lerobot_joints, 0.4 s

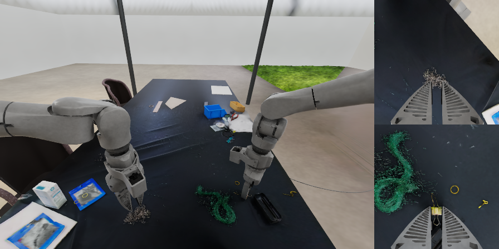R joints 40 -51 -131 -108 100 -62 -4, 284 -242 20, 1 1 -100, 77 -64 0, 24. L joints -31 71 115 -143 5 23 -77, 200 189 93, 0 0 -100, -66 75 0, 22. Base. Camera -118 22 589, 87 -3 -50, -3 -100 1
{"right_j1.pos": 39.7, "right_j2.pos": -50.5, "right_j3.pos": -130.9, "right_j4.pos": -108.5, "right_j5.pos": 99.5, "right_j6.pos": -61.6, "right_j7.pos": -4.5, "right_grip.pos": 20, "left_j1.pos": -31.1, "left_j2.pos": 71.5, "left_j3.pos": 115.5, "left_j4.pos": -142.9, "left_j5.pos": 4.9, "left_j6.pos": 22.6, "left_j7.pos": -77.0, "left_grip.pos": 18, "forward.pos": 0.0, "left.pos": 0.0, "turn_left.pos": 0.0}

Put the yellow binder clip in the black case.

{"right_j1.pos": 40.8, "right_j2.pos": -49.8, "right_j3.pos": -132.6, "right_j4.pos": -108.6, "right_j5.pos": 100.8, "right_j6.pos": -60.4, "right_j7.pos": -5.0, "right_grip.pos": 14, "left_j1.pos": -31.1, "left_j2.pos": 71.5, "left_j3.pos": 115.5, "left_j4.pos": -142.9, "left_j5.pos": 4.9, "left_j6.pos": 22.6, "left_j7.pos": -77.0, "left_grip.pos": 18, "forward.pos": -0.3, "left.pos": -0.2, "turn_left.pos": 0.0}
